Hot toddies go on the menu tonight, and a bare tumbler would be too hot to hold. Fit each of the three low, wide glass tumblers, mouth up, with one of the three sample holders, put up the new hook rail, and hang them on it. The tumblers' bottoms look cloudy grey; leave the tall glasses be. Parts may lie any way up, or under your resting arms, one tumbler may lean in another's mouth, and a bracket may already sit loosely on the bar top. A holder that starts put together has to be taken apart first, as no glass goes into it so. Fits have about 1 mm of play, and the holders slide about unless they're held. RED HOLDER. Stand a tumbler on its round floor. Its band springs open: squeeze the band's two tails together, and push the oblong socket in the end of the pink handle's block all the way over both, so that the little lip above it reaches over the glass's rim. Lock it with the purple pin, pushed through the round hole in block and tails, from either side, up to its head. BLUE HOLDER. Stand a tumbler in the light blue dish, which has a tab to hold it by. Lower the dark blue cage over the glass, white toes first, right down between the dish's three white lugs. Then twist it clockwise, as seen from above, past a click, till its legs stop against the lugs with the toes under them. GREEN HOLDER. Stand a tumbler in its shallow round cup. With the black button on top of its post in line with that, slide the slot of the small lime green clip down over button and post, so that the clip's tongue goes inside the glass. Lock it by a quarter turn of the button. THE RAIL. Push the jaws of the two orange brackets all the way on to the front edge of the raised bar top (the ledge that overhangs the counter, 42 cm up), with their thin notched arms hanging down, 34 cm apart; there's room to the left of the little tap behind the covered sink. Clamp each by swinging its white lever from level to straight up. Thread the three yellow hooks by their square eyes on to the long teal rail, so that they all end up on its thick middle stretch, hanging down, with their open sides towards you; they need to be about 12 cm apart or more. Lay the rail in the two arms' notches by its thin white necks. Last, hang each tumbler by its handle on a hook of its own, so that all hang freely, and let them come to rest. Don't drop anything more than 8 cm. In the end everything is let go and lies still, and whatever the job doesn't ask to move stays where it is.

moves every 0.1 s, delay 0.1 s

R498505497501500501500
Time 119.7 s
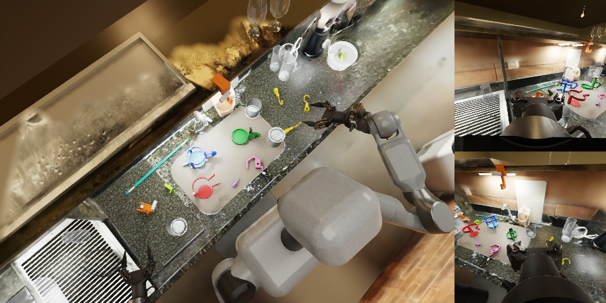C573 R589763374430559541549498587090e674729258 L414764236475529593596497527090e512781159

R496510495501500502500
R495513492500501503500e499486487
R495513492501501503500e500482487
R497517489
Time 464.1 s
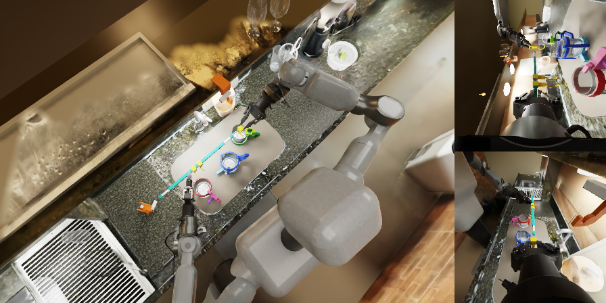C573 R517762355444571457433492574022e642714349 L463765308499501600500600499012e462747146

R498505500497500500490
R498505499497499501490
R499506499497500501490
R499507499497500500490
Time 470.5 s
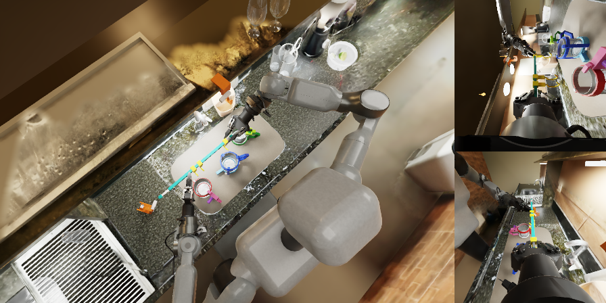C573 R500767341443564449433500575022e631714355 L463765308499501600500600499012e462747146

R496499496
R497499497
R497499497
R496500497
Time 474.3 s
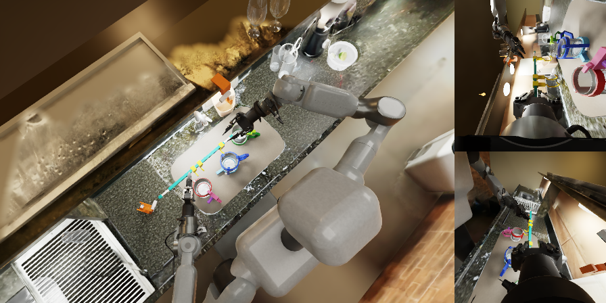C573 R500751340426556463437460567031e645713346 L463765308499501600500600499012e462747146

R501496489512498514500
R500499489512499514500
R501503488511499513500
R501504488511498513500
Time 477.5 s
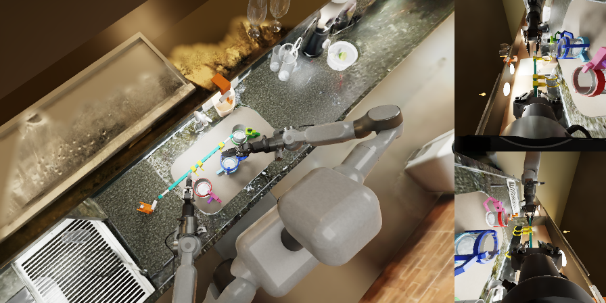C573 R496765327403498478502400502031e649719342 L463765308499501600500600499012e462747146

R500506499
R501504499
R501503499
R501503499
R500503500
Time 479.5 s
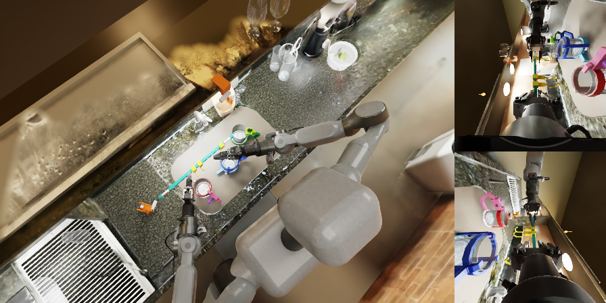C573 R486767324402499479501400502031e641723349 L463765308499501600500600499012e462747146

R490497499
R491497499
R492498499
R492498499
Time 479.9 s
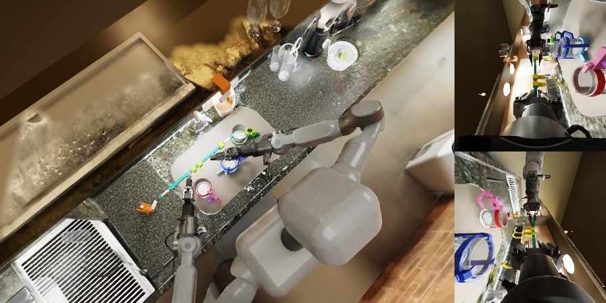C573 R483767323402498478501400502031e638725350 L463765308499501600500600499012e462747146

R493498500
R493498500
R494498500
R494497500
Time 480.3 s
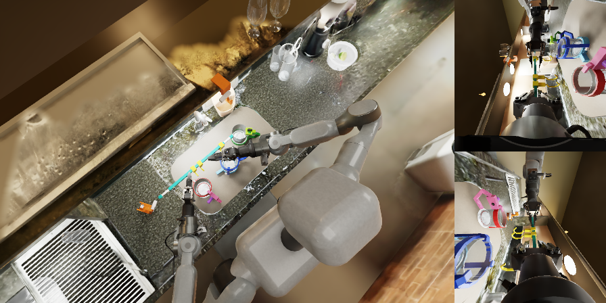C573 R481767323402498478501400502031e636726352 L463765308499501600500600499012e462747146

R494497500
R494498500
R494498500
R494498500
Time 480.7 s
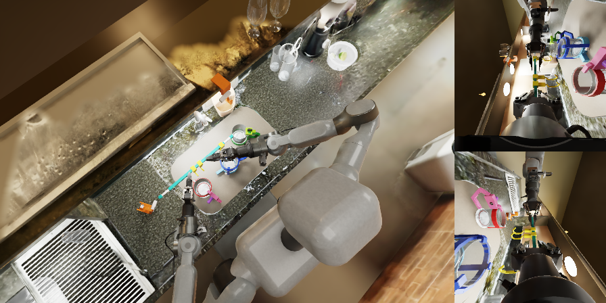C573 R479767323402498478501400502031e634726353 L463765308499501600500600499012e462747146

R494498500
R494498500
R494498500
R496497500
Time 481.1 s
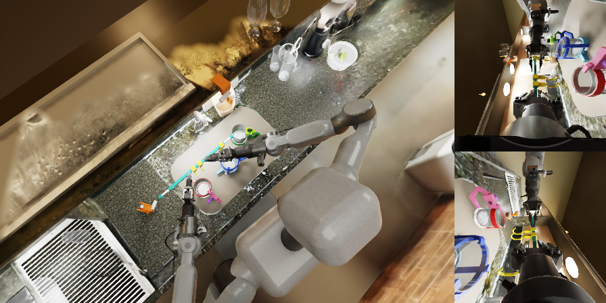C573 R477767322402498478501400502031e632727353 L463765308499501600500600499012e462747146

R498497501
R498498502
R499498501
R499498501
R499498501
R499498501
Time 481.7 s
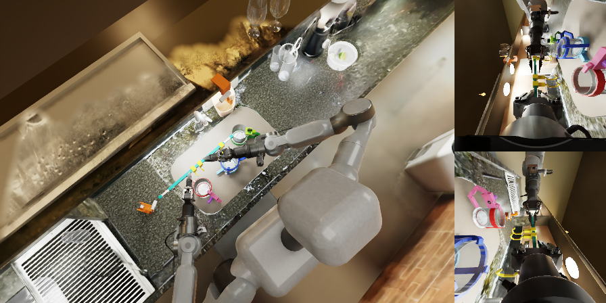C573 R476767322402498478501400502031e632727354 L463765308499501600500600499012e462747146

hold
hold
hold
hold
R500500500500500500468
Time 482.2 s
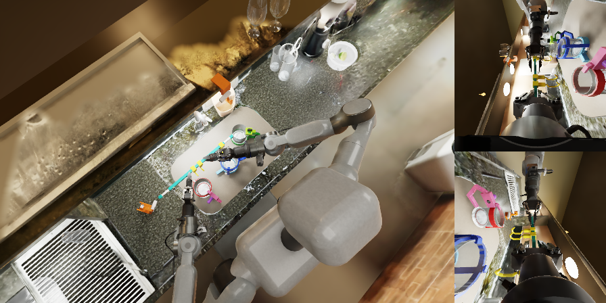C573 R476766322402498479501400502031e632727354 L463765308499501600500600499012e462747146

R500500500500500500468
R500500500500500500480
R500500500500500500489
R500500500500500500489
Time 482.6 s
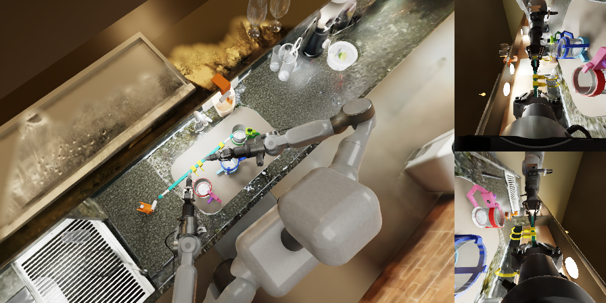C573 R476766322402498479501400502012e632727354 L463765308499501600500600499012e462747146

R500500500500500500489
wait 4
L500500500501500500514
L500500500501500500514
L500501500500500500512
hold
hold
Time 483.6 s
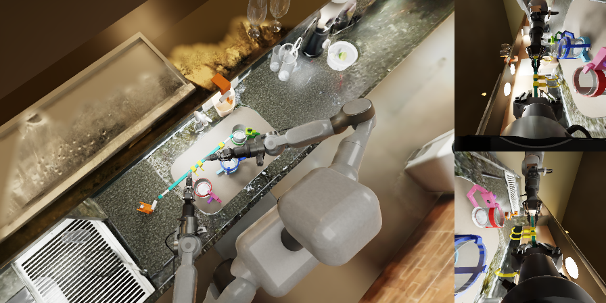C573 R476766322402498479501400502012e632727354 L463765308499500600500600500025e463746145

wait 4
L500500485
L500500470
L503500469
L502490480494501495500
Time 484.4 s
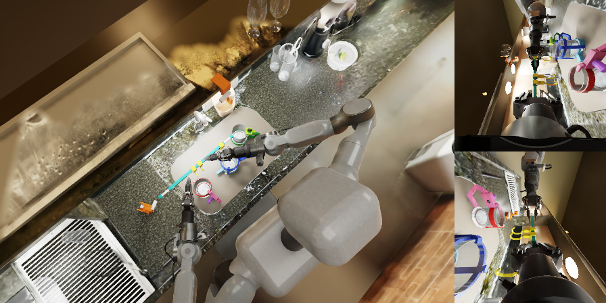C573 R476766322402498479501400502012e632727354 L463766300499500600500600500025e466738140

L501478487490501490500
L503467496489502488500
L502466502488502488500
L502468505489502489500
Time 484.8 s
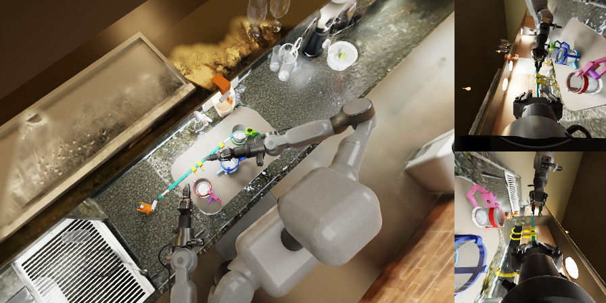C573 R476766323402498479501400502012e632727354 L462758297502519598520596481025e468731136

L503473506489502489500e477494510
L501480507488501488500e468490515
L501486507488502488500
L499491507488502488500
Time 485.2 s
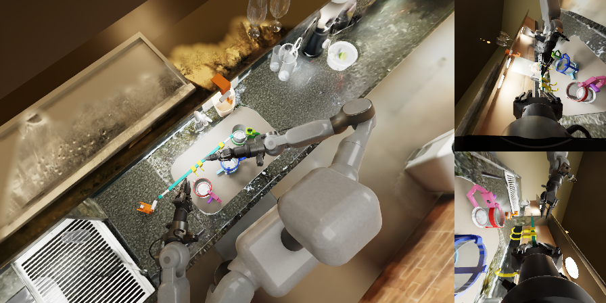C573 R476766323402498479501400502012e632727354 L464751299510536593537585463025e459728141

L495495507487501488500
L496497508487501488500
L495498508488501488500
L495499507487500488500
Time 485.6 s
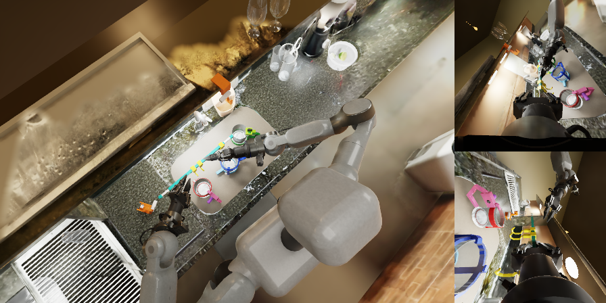C573 R476766323402498479501400502012e632727354 L464750302521551584551567447025e446721151

L495499507487500487500
L496500507487501487500
L494503507487500487500
L495505507487500487500
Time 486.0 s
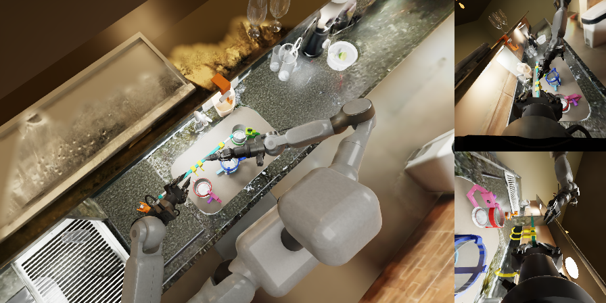C573 R476766323402498479501400502012e632727354 L464751304533561572562544435025e436712162

L496509506486501487500
L496513505487501488500
L495513504489500489500e488495523
L497512503491500491500e491501518
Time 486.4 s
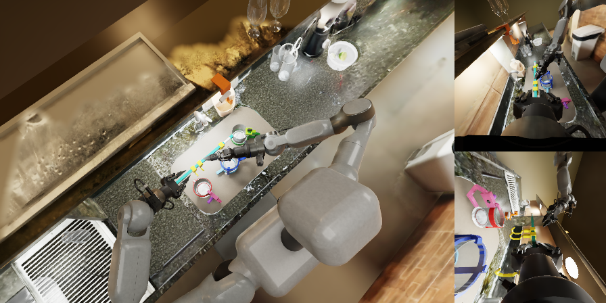C573 R476766323402498479501400502012e632727354 L463755306546566560566520428025e429705172

L498509504493500493500
L499507503495500495500
L499506502496500496500
L500506500496500496500
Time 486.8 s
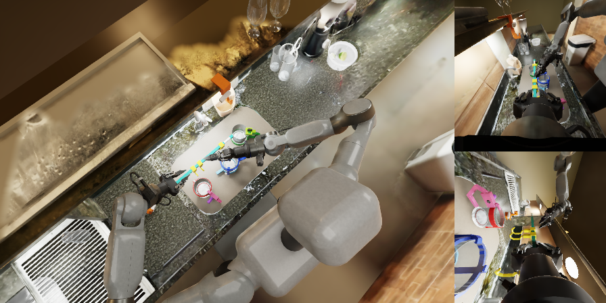C573 R476766323402498479501400502012e632727354 L463758307551566554567509426025e427704178

L500505501496500496500
L499505501496500496500
L499505501496500496500
L500504500497500498500
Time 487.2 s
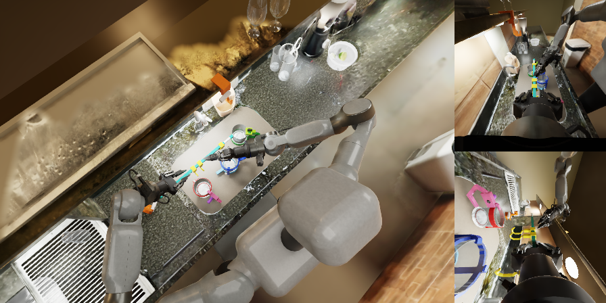C573 R476766323402498479501400502012e632727354 L462760307555566551567501426025e426703181

L500502500
hold
hold
hold
L500500502500500499519
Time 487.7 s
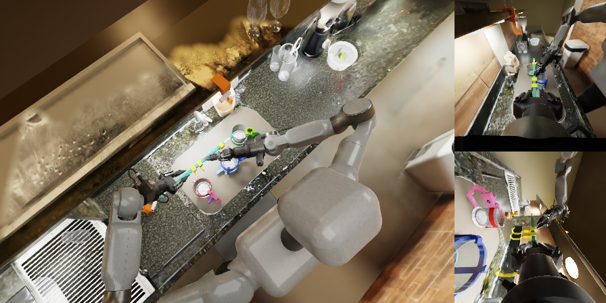C573 R476766323402498479501400502012e632727354 L462760307555567550567500426025e425703182

L500500504500500499519
L502502505500500499513
L504505505
L507509507
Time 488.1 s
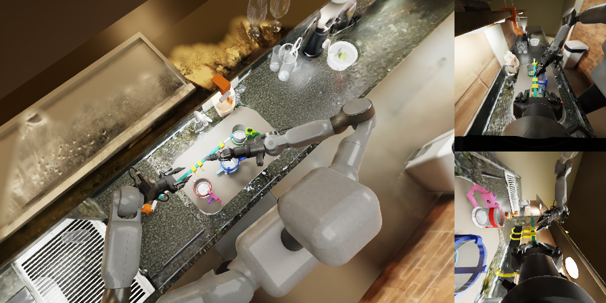C573 R476766323402498479501400502012e632727354 L463761309556566550567499426043e425703184

L509510507
L510509506
L509507505
L508506504
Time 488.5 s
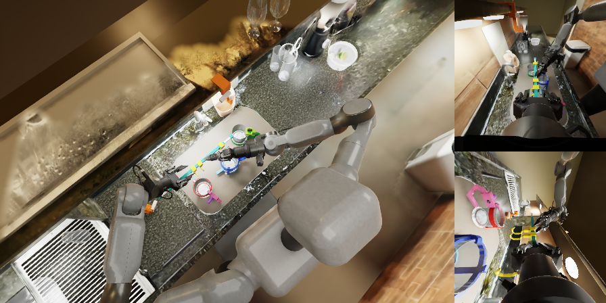C573 R476766323402498479501400502012e632727354 L465765312556566550567499426044e424703187

L507505503
L506504503
L505503502
L505503502
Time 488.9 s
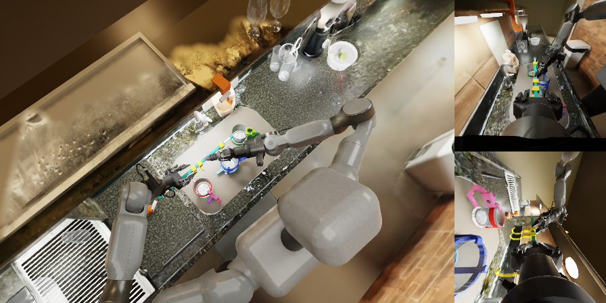C573 R476766323402498479501400502012e632727354 L467766313556566550567499426044e423703188

L505504502
L505504502
L503502501
L503500501
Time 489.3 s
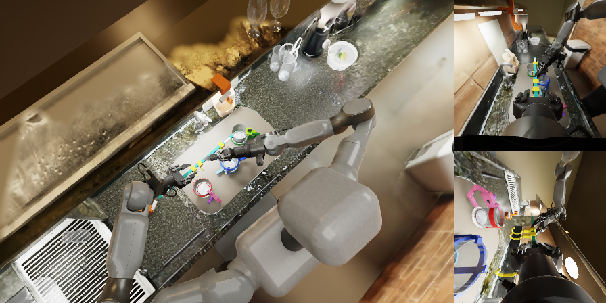C573 R476766323402498479501400502012e632727354 L468768314556566550567499426044e423703189

L502500500
hold
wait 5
L500500500500500500460
L500500500500500500460
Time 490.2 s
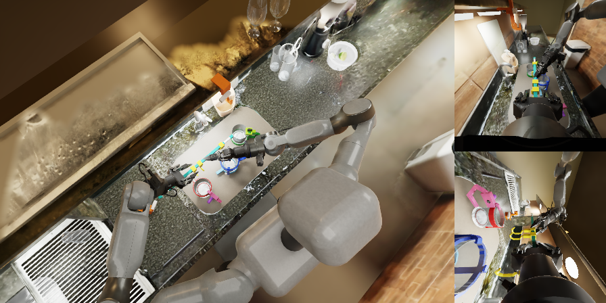C573 R476766323402498479501400502012e632727354 L469767314556566550567499426032e423703189

L500500500500500500468
L500500500500500500479
L500500500500500500479
L500500500500500500479
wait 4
L490499491
L480499482
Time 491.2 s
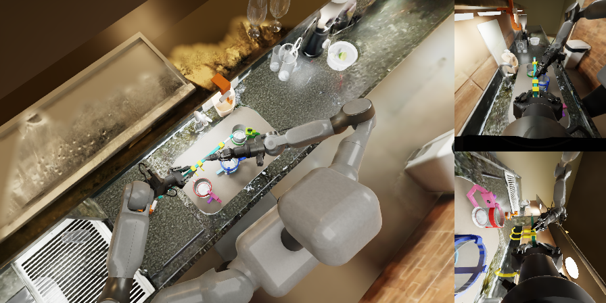C573 R476766322402498478501400502012e632727354 L468767312556566550567499425022e423703187

L474500478
L474499479
L484499488
L485499490
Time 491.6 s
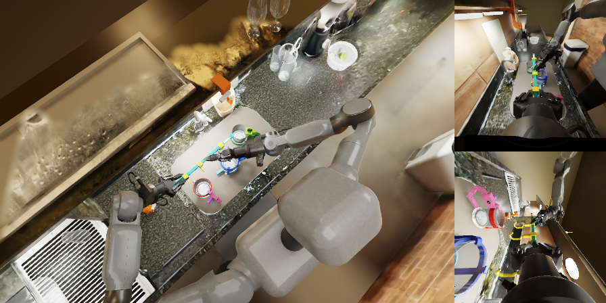C573 R476767322402499478501400502012e632727354 L459767304556566550567499426022e426705180

L484499487
L482500487e505509488
L490499493e502507494
L492499495
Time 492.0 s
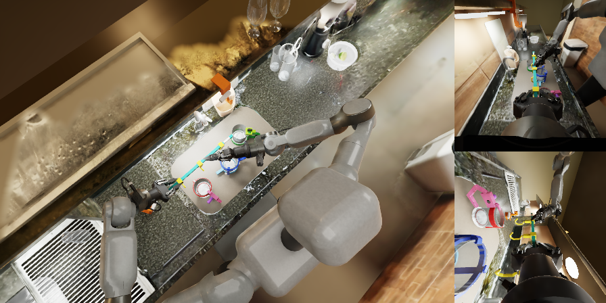C573 R476767322402498479501400502012e632727354 L454767300556566550567499426022e427707176

L491499494
L490499493
L492499495
L493499496
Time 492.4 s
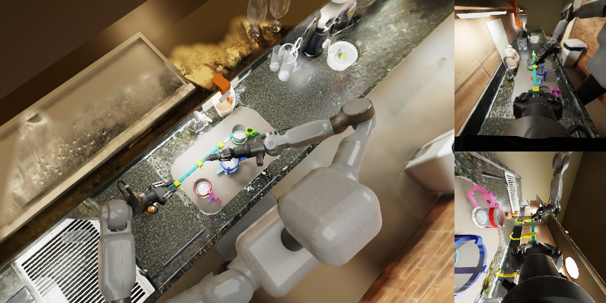C573 R476767322402498479501400502012e632727354 L451767298556566550567499426022e428708175

L494499497
L494499497
L494500497
L494500497
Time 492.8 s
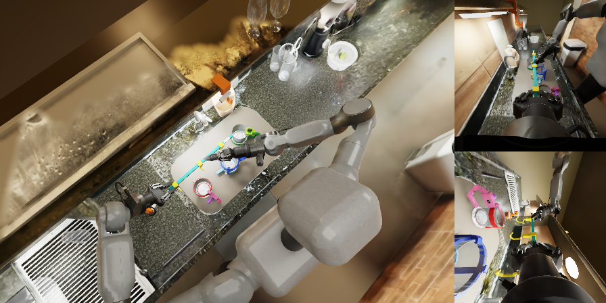C573 R476767322402498479501400502012e632727354 L450767296556566550567499426022e428708174

L495499498
L496499499
L497499500
L498499500
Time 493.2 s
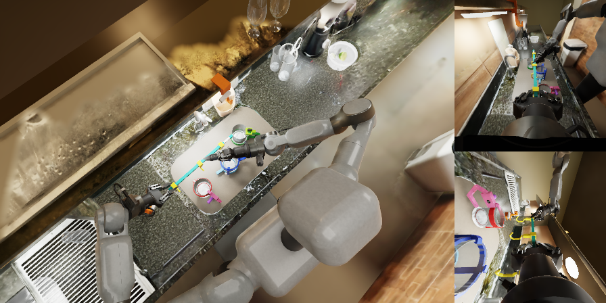C573 R476766322402498479501400502012e632727354 L449767296556566550567499426022e429708173

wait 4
L499500500500500500540
L499500500500500500540
L500500500500500500540
L501500500500500500522
L501500500500500500508
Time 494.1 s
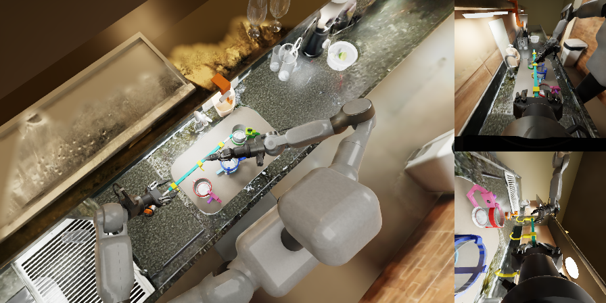C573 R476766322402498479501400502012e632727354 L448767296556566550567499426066e429708173

hold
hold
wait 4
L491489492
L482479484
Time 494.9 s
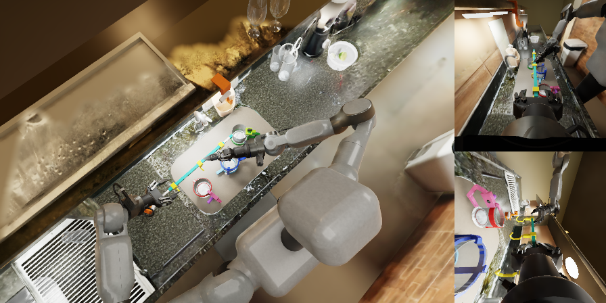C573 R476766323402498479501400502012e632727354 L448766294557566549566498425067e429709172

L487473498506499505500
L500474513511500509500
L516477520513502510500
L520481524513502511500
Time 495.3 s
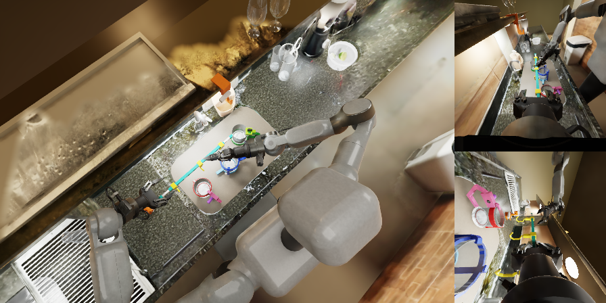C573 R476766323402498479501400502012e632727354 L446755297549565558567515427067e431709168

L516488516508502507500
L517487516508502507500
L517485523512501510500
L517488516509502507500
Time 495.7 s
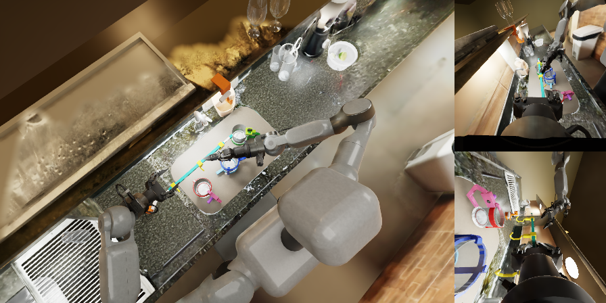C573 R476766323402498479501400502012e632727354 L452750306541561568563534430067e431709168

L517489516508502507500
L517485523511501509500
L518488516508502507500
L517489516508502507500e496504506
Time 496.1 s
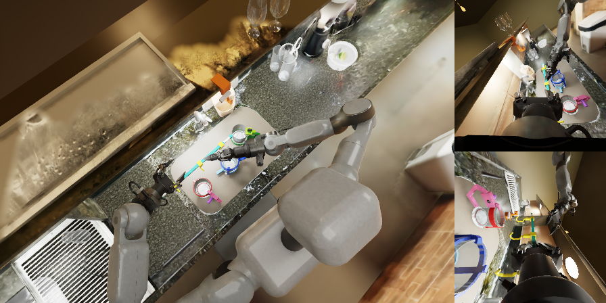C573 R476766323402498479501400502012e632727354 L458745313537556574558549435067e431709169

L518485523512501510500e495503509
L518490516508502507500
L518490515508502506500
L516485523511501509500
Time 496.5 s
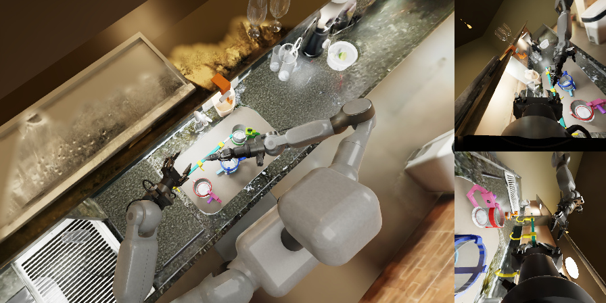C573 R476766323402498479501400502012e632727354 L463739321530549582551565443067e429709172

L517491515507502507500
L517491516508502507500
L517486523511501509500
L518491516508502506500
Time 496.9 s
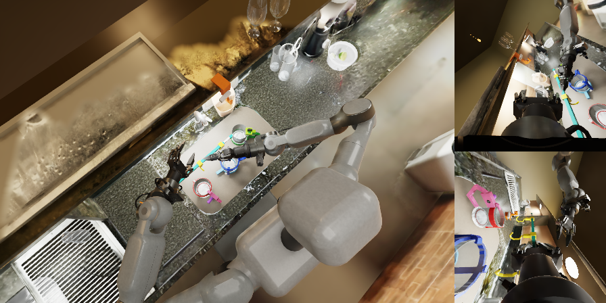C573 R476766322402498479501400502012e632727354 L469733329526539588541578453067e427708178

L517491515508501507500e493503517
L518487522511501510500e491504524
L519490516508502506500
L516491516508501506500
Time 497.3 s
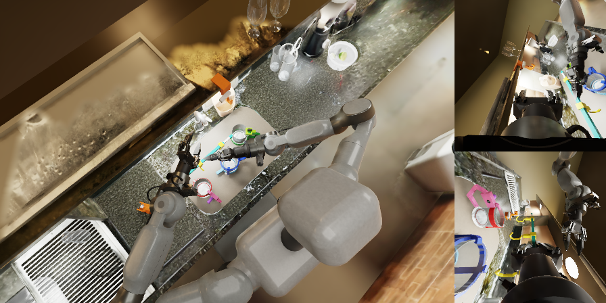C573 R476766322402498479501400502012e632727354 L475728336523530592532587463067e423707186

L517486522511501509500
L518492516507502506500
L515493517507501507500
L517487523511501510500
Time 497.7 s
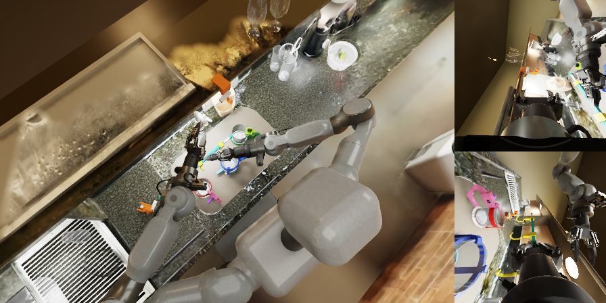C573 R476766322402498479501400502012e632727354 L481722344520519596521595476067e421707196

L515492516507501506500
L511494516507500505500e497507523
L512490519509500507500e497507527
L514492518508501506500
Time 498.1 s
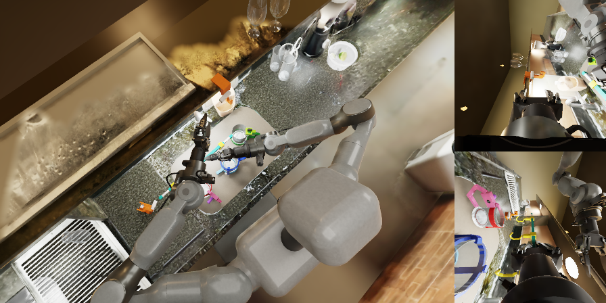C573 R476766322402498479501400502012e632727354 L487718351520509598510599489067e420707206

L506495511504501504500
L504498509503500503500
L505495510504500504500
L507497509503500503500
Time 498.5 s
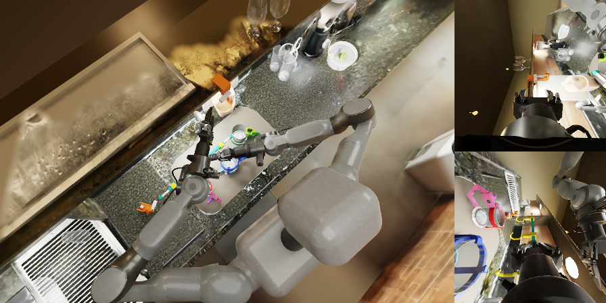C573 R476766322402498479501400502012e632727354 L491715355521503598504600496067e419708213

L503497508503500503500
L503498507503500502500
L502499506502500501500
L503500505501500502500
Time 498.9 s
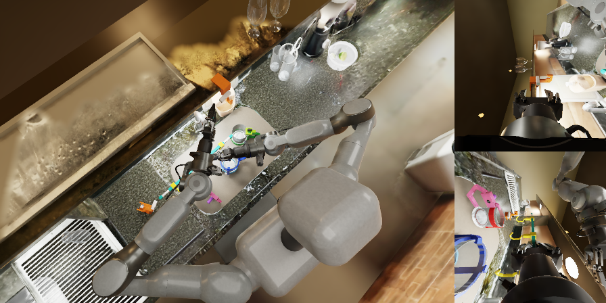C573 R476766322402498479501400502012e632727354 L492713358521499598501600501067e419707217

L502499505
L502499505501500501500
L501499505502500501500e500506505
L500500504e500506504
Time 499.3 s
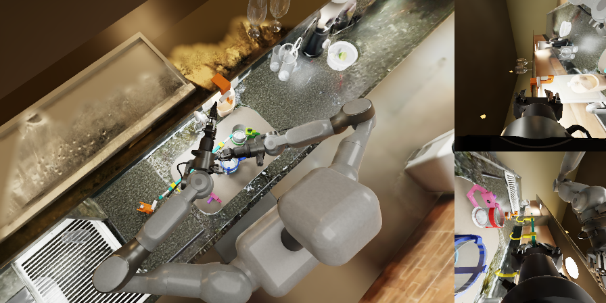C573 R476766322402498479501400502012e632727354 L493712359521497598498600503067e420707219

L500501502
hold
hold
L500502501
L500502501
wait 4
L501500503498500499500
L503500505496501498500
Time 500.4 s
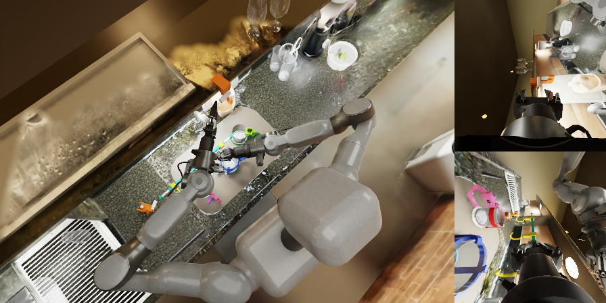C573 R476766322402498479501400502012e632727354 L493713360521499598499600502067e420708222

L505497517
L506497526
L504499526
L500500515
